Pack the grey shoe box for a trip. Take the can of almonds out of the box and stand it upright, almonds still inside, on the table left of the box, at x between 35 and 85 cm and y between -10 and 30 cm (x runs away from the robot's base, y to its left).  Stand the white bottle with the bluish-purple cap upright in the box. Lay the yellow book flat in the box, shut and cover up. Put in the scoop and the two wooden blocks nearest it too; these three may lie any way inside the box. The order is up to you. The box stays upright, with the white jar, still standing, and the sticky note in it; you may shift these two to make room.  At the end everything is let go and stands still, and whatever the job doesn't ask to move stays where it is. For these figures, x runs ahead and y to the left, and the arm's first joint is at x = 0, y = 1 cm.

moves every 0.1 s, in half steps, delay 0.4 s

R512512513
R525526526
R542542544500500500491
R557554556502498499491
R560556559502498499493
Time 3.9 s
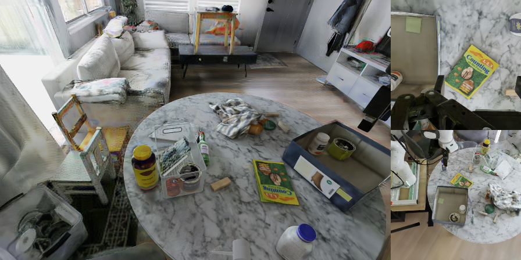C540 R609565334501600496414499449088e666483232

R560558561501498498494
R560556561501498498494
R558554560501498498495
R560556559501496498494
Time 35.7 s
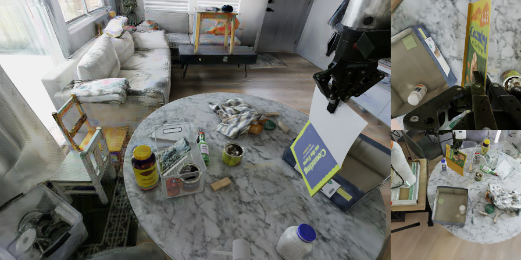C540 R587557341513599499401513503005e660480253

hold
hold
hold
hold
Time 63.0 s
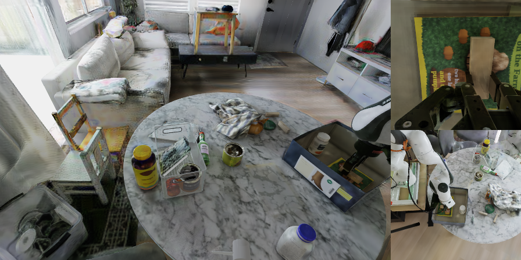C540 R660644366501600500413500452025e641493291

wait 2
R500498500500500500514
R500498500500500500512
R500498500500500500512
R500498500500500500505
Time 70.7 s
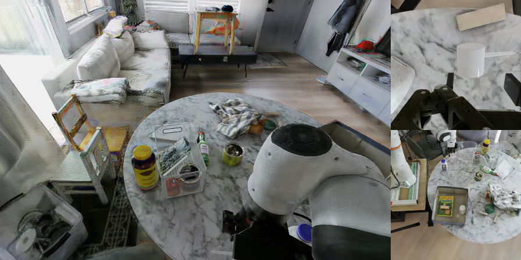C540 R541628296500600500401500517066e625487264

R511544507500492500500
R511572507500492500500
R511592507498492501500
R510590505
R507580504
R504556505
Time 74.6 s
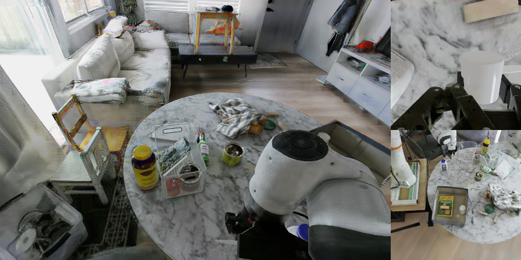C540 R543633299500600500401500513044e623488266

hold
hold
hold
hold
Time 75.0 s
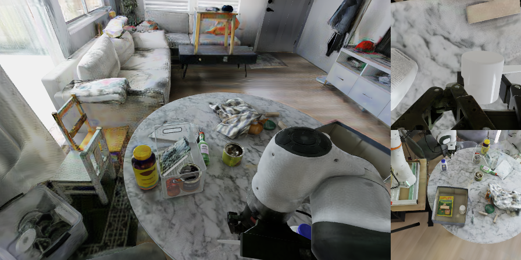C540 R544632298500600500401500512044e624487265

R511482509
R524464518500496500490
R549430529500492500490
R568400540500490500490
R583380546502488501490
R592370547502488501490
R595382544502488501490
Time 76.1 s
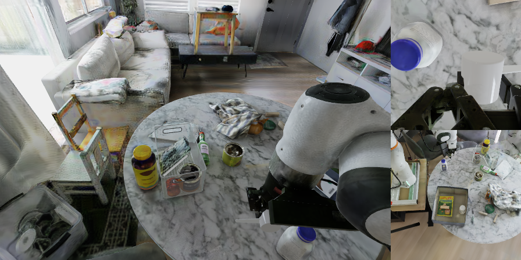C540 R556614307501600499400501506044e639482256

R584470543501490502490
R580478545501490502490
R583484548502490501490
R586490549502490501490
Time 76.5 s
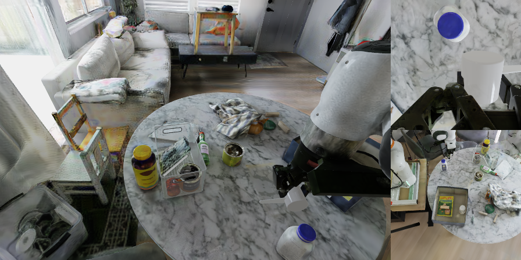C540 R570601314501600499400501500044e652480248

R584494550504490499490
R587496553504488499490
R590496554506488498490
R587496553505490496490
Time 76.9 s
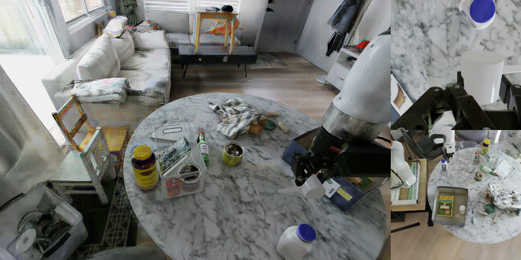C540 R580599319500600498400500496044e657480245

R590494554505490496490
R588494555503488497490
R585494554504488499490
R588496555504490499490
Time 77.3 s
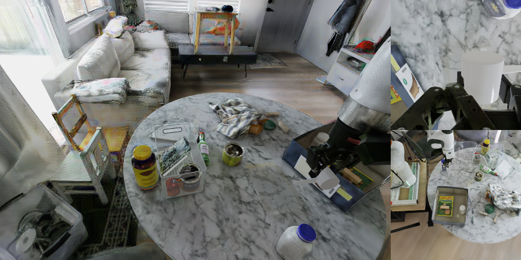C540 R593599326499600498400499492044e661481243

R590496556503490497490
R588496555503490497490
R588496557505488496490
R589494559505488496490
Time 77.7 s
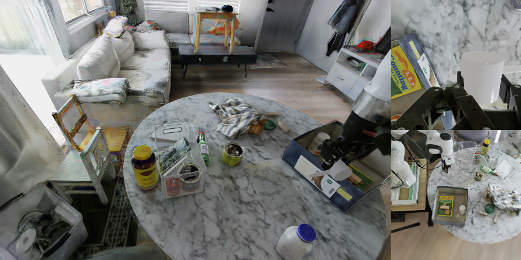C540 R605599333499600498401499487044e663481242

R587492561505490496490
R586492564505490496490
R587494568505490496490
R588500570503490495490
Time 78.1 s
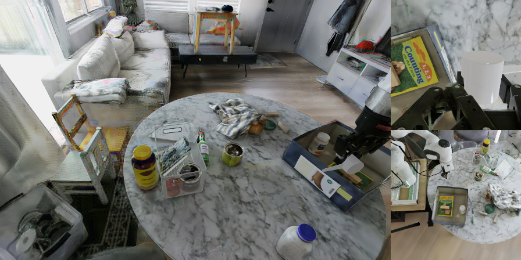C540 R617599339499600498402498482044e664481242

R590508571502490493490
R588524571502490493490
R586536570503490491490
R575556567503490491490
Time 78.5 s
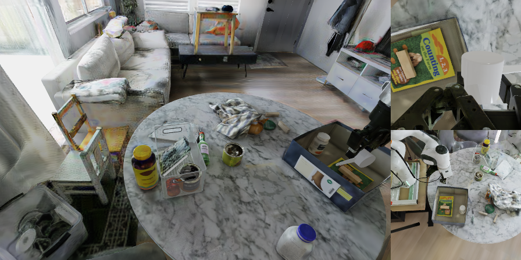C540 R629598345497600499403497478044e665481243

R565572564503492491490
R550586554504494493490
R537594547504496493490
R525602541505498494490
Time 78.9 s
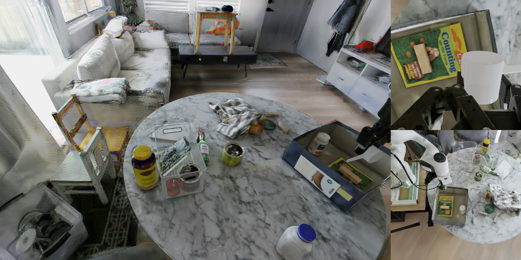C540 R641602351497600498404496473044e664481248

R516608533503498495490
R511604528503498495490
R510600526505498494490
R512592526504498493490
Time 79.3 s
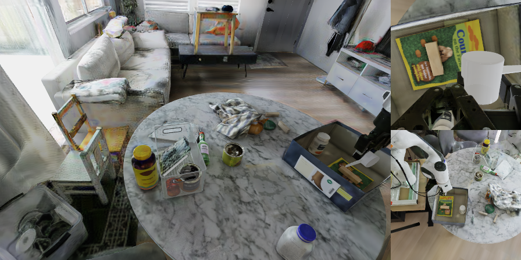C540 R647612354498600499404498471044e660481256

R513580523504500493490
R513568523505500494490
R511554524505498494490
R510544526505498494490
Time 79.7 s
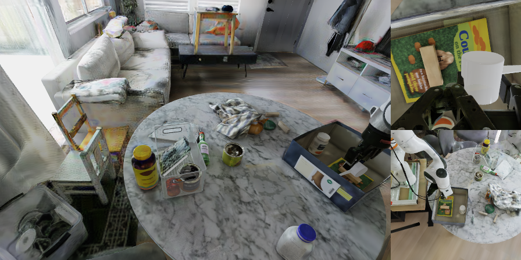C540 R647626355497600498404497471044e652483268

R510536526506498494490
R511530528506498494490
R513526528506498494490
R513522528505498494490
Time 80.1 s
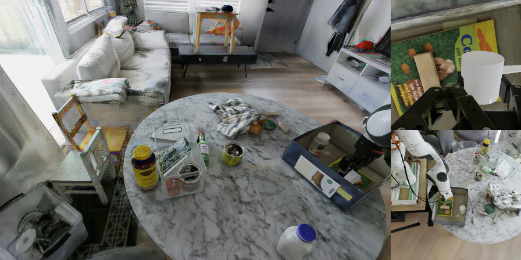C540 R647635355498600497404497471044e646485276

R515522529505500494490
R515524529505500496490
R515522529505500496490
R514518527505498494490
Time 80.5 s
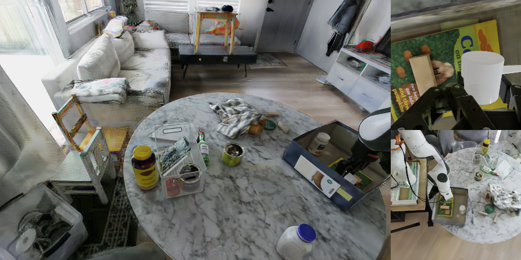C540 R646639355498600498404498471044e644487279

R514512527505498494490
R513508528506498494490
R513506528506498494490
R512506526505498494490
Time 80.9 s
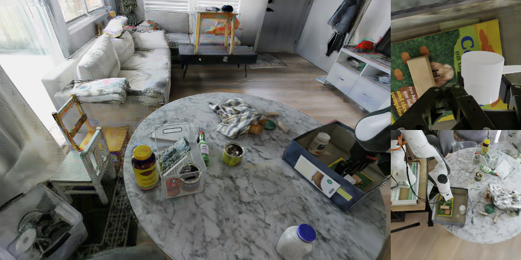C540 R646641355498600498404497471044e643488281

R512506519
R508506514
R507504508
R505502503
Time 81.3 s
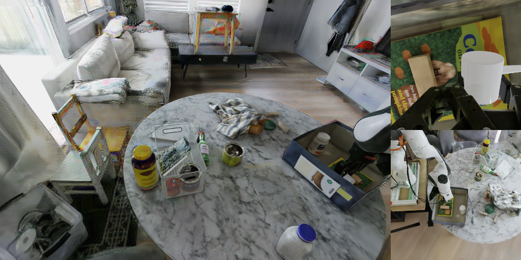C540 R647642356499600499404498471044e642488282

hold
hold
hold
hold
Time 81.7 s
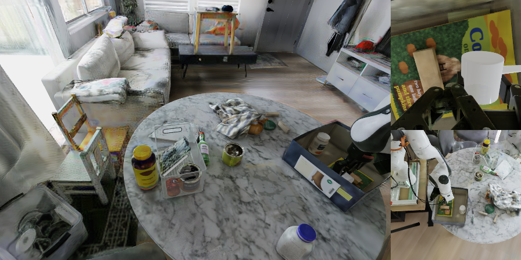C540 R648643358500600500404500470044e641489284

hold
hold
R498498499501502502515
R498498499501502502515
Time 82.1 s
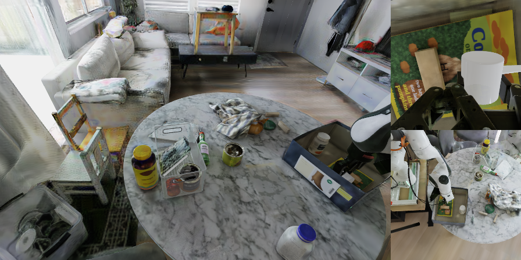C540 R648643358501600500405501470044e641489284

R498498499501502502515
R498498499501502502508
hold
hold
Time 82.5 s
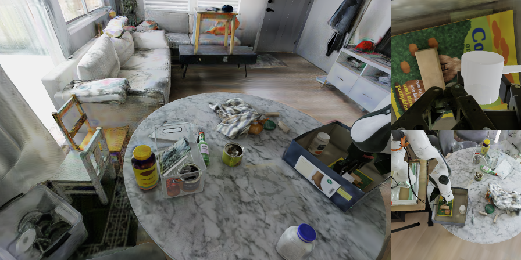C540 R648643358501600499405501470047e641489284

hold
hold
hold
hold
hold
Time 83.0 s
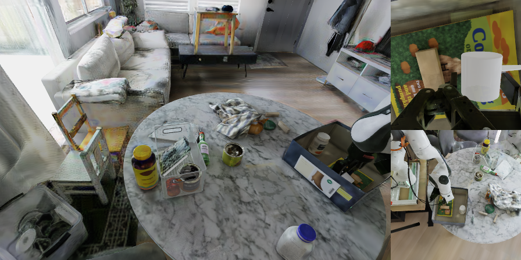C540 R648643358501600499405500470058e641489284

R499474498
R499450498
R488410489500494500500
R476380476498492501500
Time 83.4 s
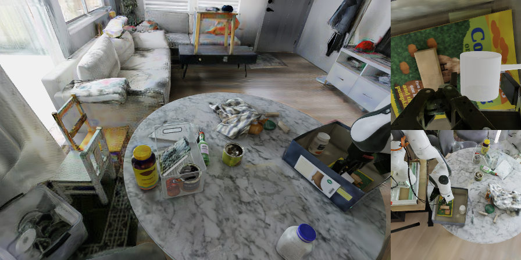C540 R648643358500600500404500471058e641489284

R451364454498486501500
R433360437499482502500
R422372423499478502500
R419384418499474502500
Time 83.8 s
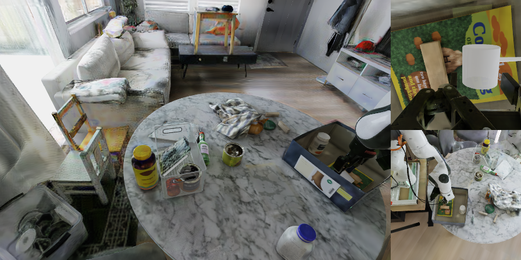C540 R648637360501600501405501469058e644487279

R424408421498474501500
R432428427498476499500
R435448430497476497500
R434464432497476497500
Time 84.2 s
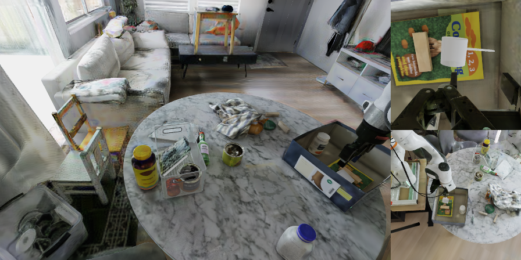C540 R638618355500600501409501460058e655481262

R437472436496476495500
R434482434498476494500
R434488434498474494500
R435492436498476494500
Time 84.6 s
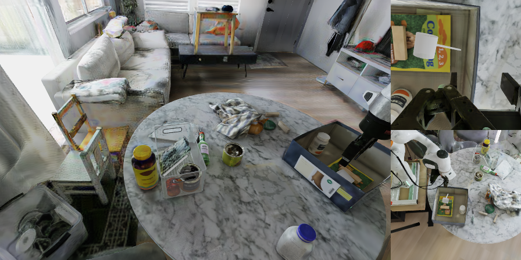C540 R626607345498600501415499448058e663481248

R435496436499476496495
R433498437499474496495
R433498439497476497500
R430498435497476497500
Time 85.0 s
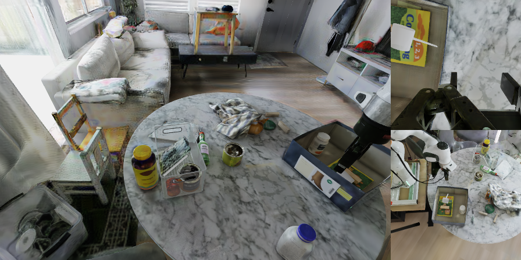C540 R615604337498600501423499437058e666481244

R426498437497476497500
R428498436497476497500
R428498436497476497500
R426500437497474497500
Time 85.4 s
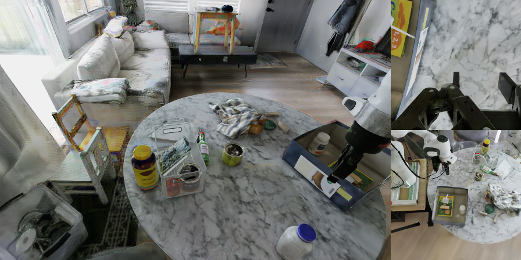C540 R604604329499600502432501426053e667481243

R430500440495476497500
R428504440495474497500
R424506442497474497500
R424506448497474497500
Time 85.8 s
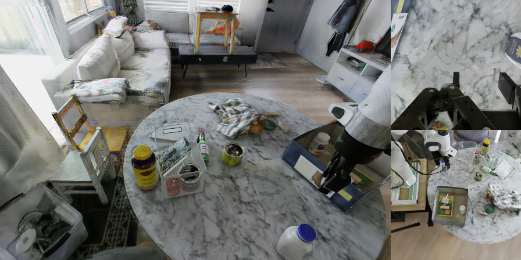C540 R593603321499600502443501418053e667481243

R418512450497472497500
R415520453497472497500
R416524457497472497500
R416534457496472495500
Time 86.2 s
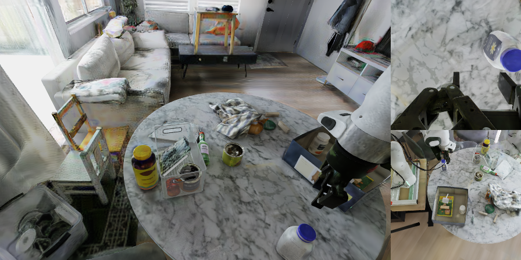C540 R582603311499600502453501412053e666481244

R415540455496472495500
R418544458497474497500
R418550458497474497500
R418556458499474496500
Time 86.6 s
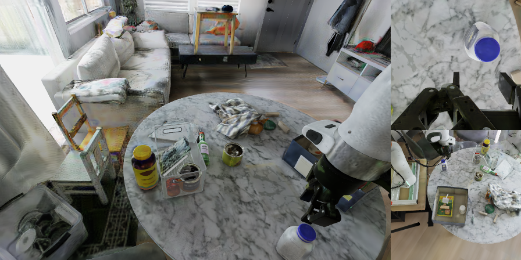C540 R572604303498600502466501406053e661481247

R421558459499476496500
R420562457499476496500
R420566457496476495500
R423566459496476495500
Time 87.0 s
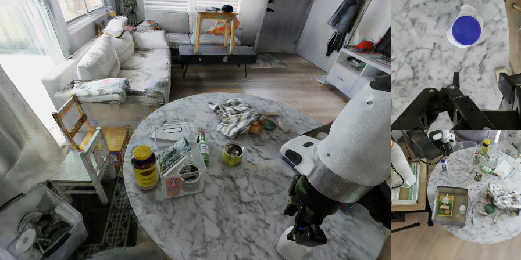C540 R561609296498600501478501402053e653480250

R421566459496476495500
R423566461497476497500
R439552472499482496500
R446548474499484496500
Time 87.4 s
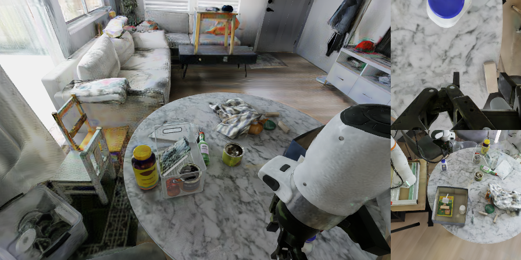C540 R552616289498600501489501401053e642481254

R451544477499486496500
R454542478499486496500
R459538481499488496500
R464536484501488498500
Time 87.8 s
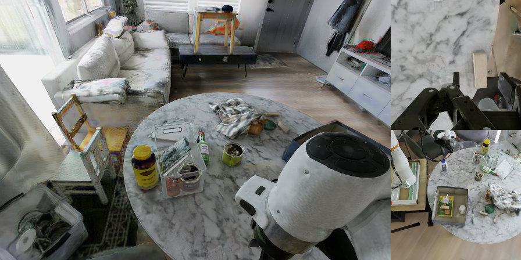C540 R543623283499600501499501400053e632483256

R469532486501490498500
R473530487501490498500
R476528490501490496500
R477528492501490496500
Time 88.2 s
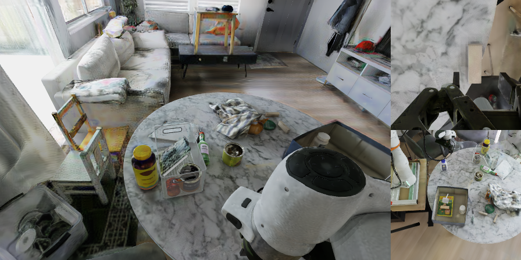C540 R538627280499600500504500400053e626485258

R477528492501490496500
R479526492501492498500
R482524495503492497500
R486520496503494497500
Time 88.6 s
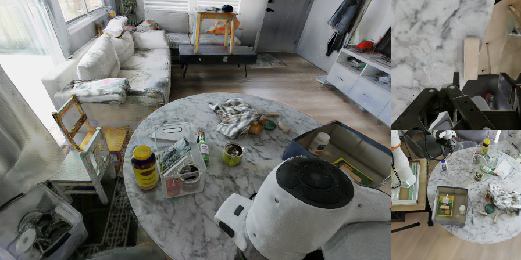C540 R535629278499600500507500400053e623487258

R489518499503494497500
R492516500
R492516500
R494516500
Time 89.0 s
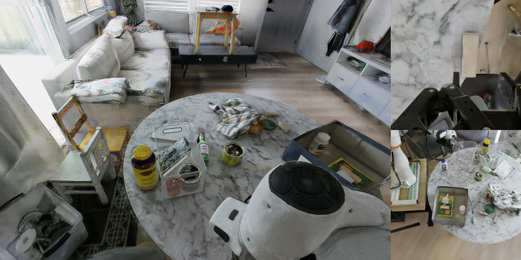C540 R533630277498600499509499400053e621487259

R494514500
R494510502
R497506503
hold
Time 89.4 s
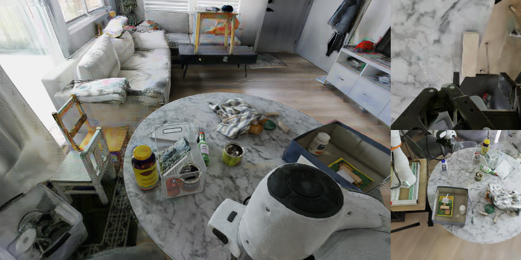C540 R533631277499600500511500401053e620488259

hold
R502496501
R504496499
R504496499
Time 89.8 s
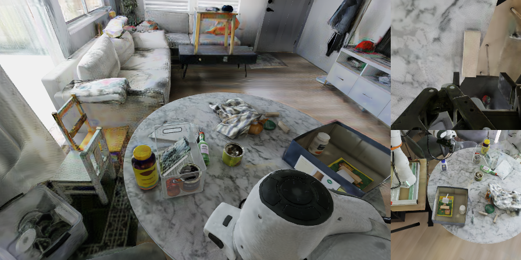C540 R532633277500600500512501401053e618489259

R504496499
R504496499
R504496499
R504496499
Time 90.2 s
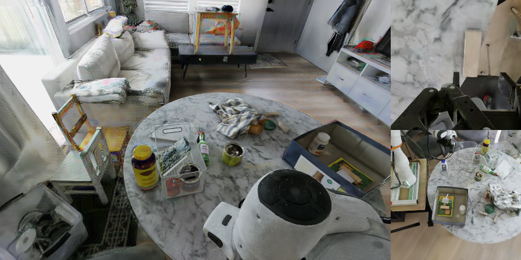C540 R532633277500600501512501401053e618489259

R504496499
R504496499
R504496499
R504496499
R504498499
R504498499
R506500498
R506500498
R504500499
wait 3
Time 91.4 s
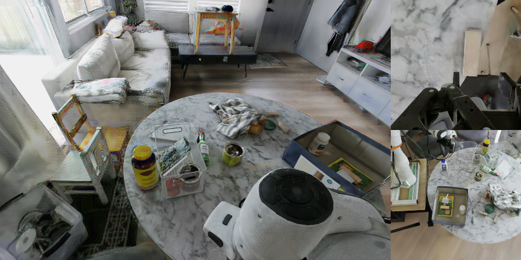C540 R532632277500600501512501401053e618489259

R510520505499502498500
R522538510499504498500
R522564512
R514582512
R502586512
R492584509
R486568508
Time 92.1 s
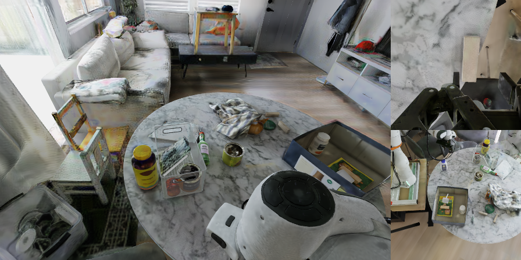C540 R535634277501600500511500401053e618489259

R484554509
R482536510
R480524510
R478518511
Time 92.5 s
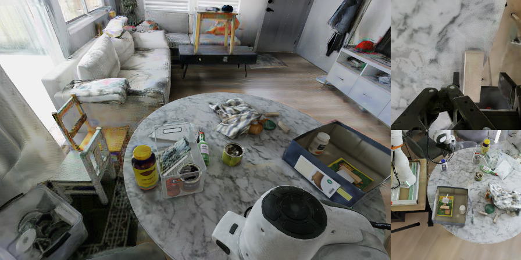C540 R538643277502600500510500401053e613492261

R478516511
R480516510
R484516509
R490514507499502502460
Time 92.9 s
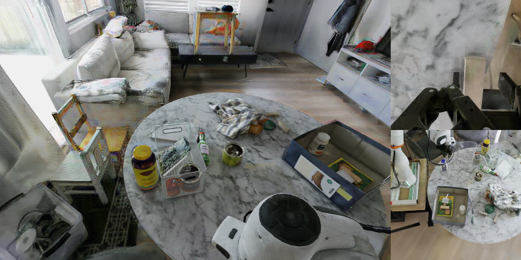C540 R538647277502600500510500401053e610494262

R493508504499502502460
R496502501501502502460
R499498498500500500460
R503496495500500500469
